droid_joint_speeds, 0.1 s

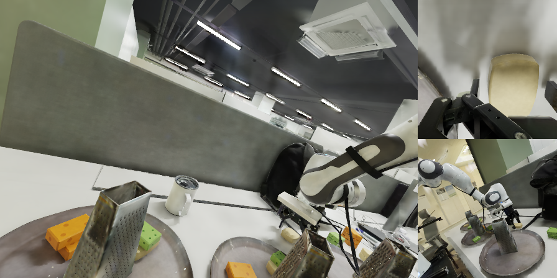R joints 1 51 -13 -97 5 151 65, 659 -153 12, 4 -15 -99, 97 24 0, 80. Camera 312 513 346, 88 -45 -16, -37 -86 36

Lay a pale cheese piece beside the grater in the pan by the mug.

[0.00, 0.00, 0.00, -0.01, 0.00, 0.01, 0.00, 0.11]
